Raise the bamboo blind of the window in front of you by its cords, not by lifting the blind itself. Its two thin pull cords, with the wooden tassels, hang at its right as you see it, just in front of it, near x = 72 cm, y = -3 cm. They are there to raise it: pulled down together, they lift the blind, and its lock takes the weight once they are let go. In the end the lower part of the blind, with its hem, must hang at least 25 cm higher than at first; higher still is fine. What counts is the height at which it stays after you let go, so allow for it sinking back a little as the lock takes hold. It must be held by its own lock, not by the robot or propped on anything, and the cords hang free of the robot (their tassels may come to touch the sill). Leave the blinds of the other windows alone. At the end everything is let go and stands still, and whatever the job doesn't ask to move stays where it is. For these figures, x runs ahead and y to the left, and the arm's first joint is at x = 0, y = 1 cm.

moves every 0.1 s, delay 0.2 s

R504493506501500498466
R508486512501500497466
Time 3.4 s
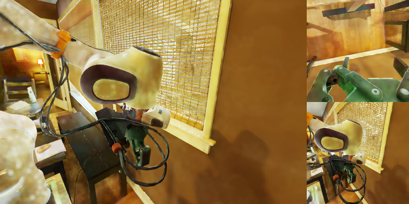C518 R482585346485597517446478581083e385482296

R513474522502500494468
R515469526503500493477
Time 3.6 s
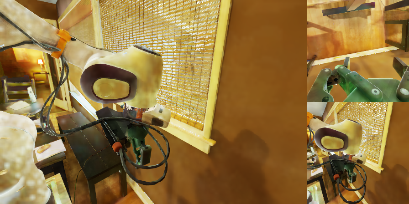C518 R484582349488598518446478581072e385482296

R517464530504500492486
R518464530504500492495
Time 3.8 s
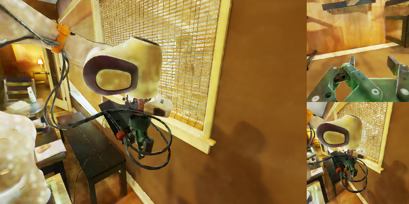C518 R487576354493598520444480581055e384483296

R520463532503500491500
R520463532503500492500
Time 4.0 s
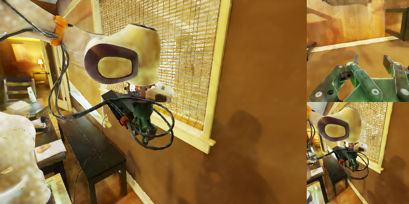C518 R491568360499597523443481580049e385483295

R521463532503499492500
R521463533504499492500
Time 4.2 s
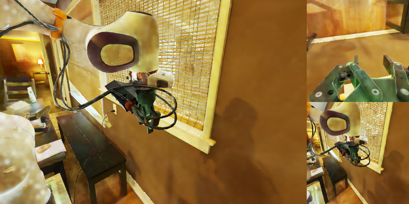C518 R495560367506597525442483579049e386482296

R521463533504500491500
R520463532504500491500
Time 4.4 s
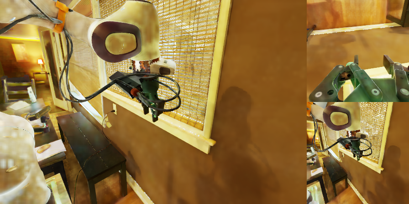C518 R500552373511595528440484578049e388481297

R521463532503500492500
R520463532503500492500
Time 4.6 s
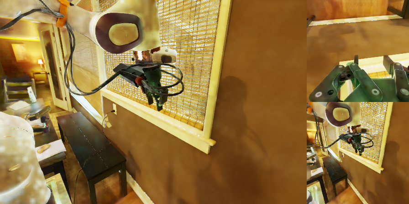C518 R504544380518593531439486578049e389480298

R521463533503500492500
R520463532504500491500
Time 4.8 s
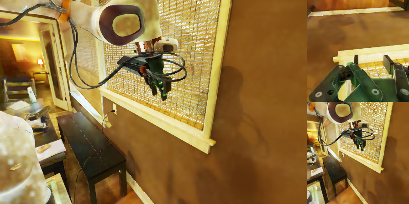C518 R508536387524592533438488578049e392479300

R521462532504500491500
R521462532503500491500
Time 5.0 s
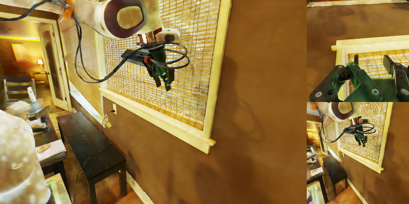C518 R512528393530589535437490577049e394478303

R521463532503500492500
R521463532503500492500
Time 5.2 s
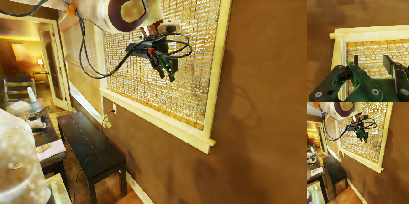C518 R517520400536585538436492577049e397477306

R521463532503500491500
R521462533503500491500
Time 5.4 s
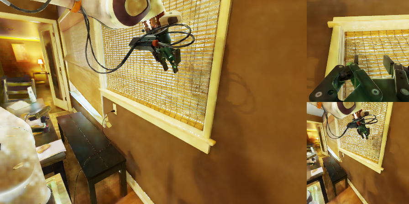C518 R521512406540582540436494577049e400476309

R521462533504500491500
R522462532504500492500
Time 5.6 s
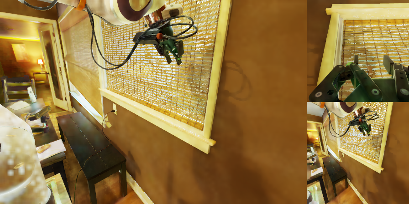C518 R525504413546578542435497576049e403475313

R519466528503500493500
R516470526501500495500
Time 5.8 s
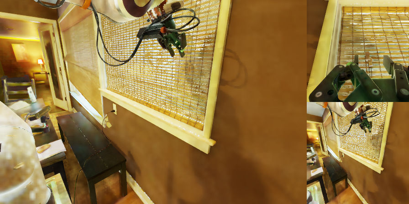C518 R530496420551574545435498576049e407474317

R513476520
R511480517
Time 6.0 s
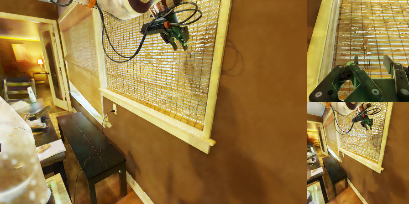C518 R533490425554571546435500576049e410474321

R507487511
R505491508
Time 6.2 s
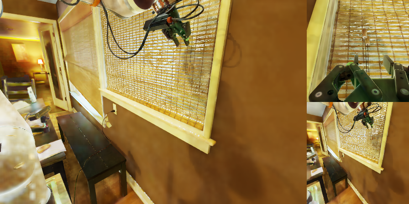C518 R535486428554571546435500576049e413474324

R501496504
R500498501
